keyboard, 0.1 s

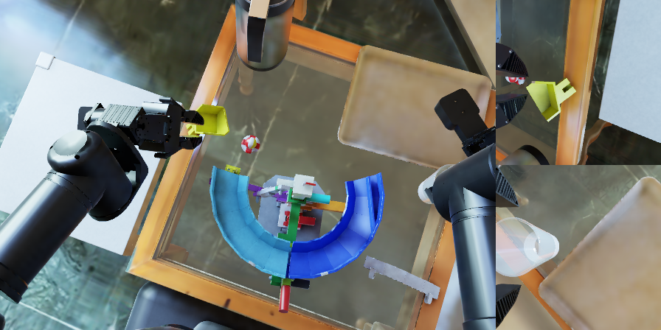R 366 960 153, 0 100 1, 88 0 48, 82. L -99 992 257, 42 89 19, 10 -25 96, 20. Camera 1086, 0 98 19, 100 0 0

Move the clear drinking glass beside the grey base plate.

R> f5 x1 L> x1
